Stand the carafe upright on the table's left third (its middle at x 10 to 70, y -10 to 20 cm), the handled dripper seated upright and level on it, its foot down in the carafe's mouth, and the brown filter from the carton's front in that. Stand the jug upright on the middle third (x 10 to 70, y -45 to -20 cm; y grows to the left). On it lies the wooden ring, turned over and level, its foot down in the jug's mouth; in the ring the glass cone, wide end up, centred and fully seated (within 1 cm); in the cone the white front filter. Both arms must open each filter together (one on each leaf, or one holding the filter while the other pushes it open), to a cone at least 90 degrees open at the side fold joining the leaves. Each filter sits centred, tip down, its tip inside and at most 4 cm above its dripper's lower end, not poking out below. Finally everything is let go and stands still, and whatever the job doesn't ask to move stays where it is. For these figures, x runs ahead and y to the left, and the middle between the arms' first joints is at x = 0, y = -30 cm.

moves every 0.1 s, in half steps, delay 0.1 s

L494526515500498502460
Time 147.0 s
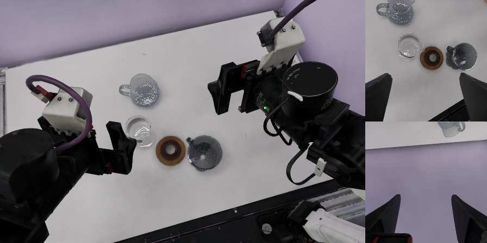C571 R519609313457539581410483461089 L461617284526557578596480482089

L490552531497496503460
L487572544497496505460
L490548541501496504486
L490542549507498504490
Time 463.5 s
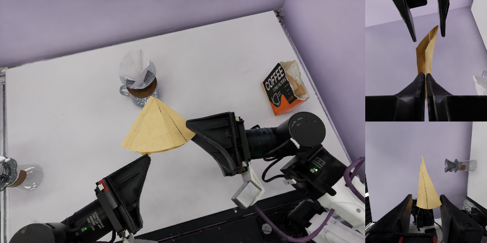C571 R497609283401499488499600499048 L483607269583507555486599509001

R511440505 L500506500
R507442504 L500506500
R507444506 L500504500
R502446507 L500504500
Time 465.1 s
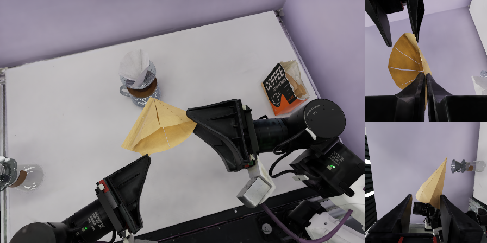C571 R497598284401498488498600499048 L483608269583508555485599508001

R502494500
R502494500
R502496500
R502496500
R502496500
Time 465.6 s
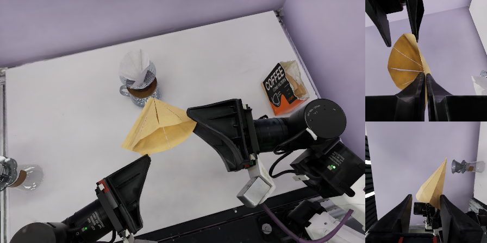C571 R497597284401498489498600499048 L483608269583508555485599508001

hold
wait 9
R498498500500500502500
R496494499499498506500
R494490499498498510500
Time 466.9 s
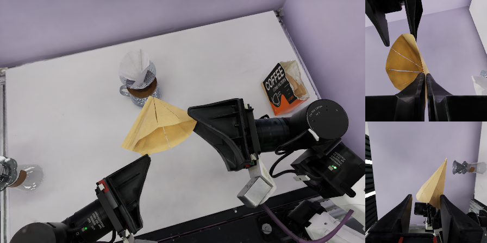C571 R497596284401496489496600501048 L483607269583508555485599508001

R492490498497498512500
R490498498495500511500
R487506501494500509500
R483514502492500508500
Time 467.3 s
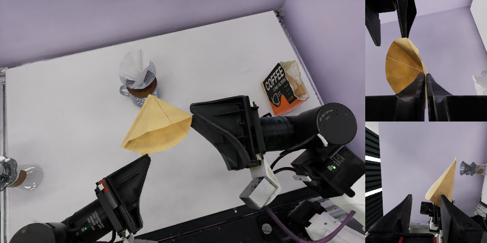C571 R498591283401490489489599503048 L483607269583508555485599509001

R481514501492500508500
R483522504491500504500
R484530506490500499500
R486532507488500497500
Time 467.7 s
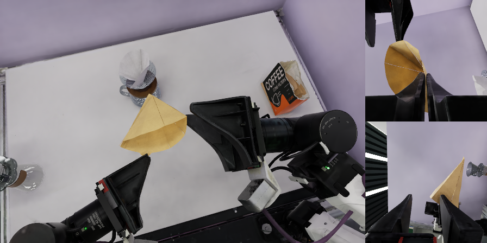C571 R497588283402484489483598504048 L483607269583508555485599509001

R485538509489500495500
R485540509487500493500
R486538507489498493500
R488530505491498494500
